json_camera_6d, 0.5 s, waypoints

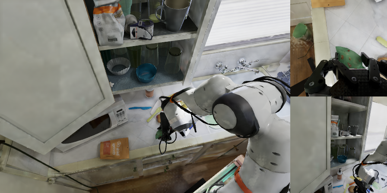R 93 248 1043, -53 50 68, -5 -82 57, 65. Camera 1046, 0 -57 -82
{"arm": {"position": [0.093, 0.248, 1.043], "rotation": [-0.845, -0.271, -0.461, -0.048, -0.820, 0.570], "gripper": 0.065}}

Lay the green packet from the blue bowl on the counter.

{"arm": {"position": [0.094, 0.248, 1.043], "rotation": [-0.845, -0.271, -0.461, -0.048, -0.821, 0.570], "gripper": 0.078}}
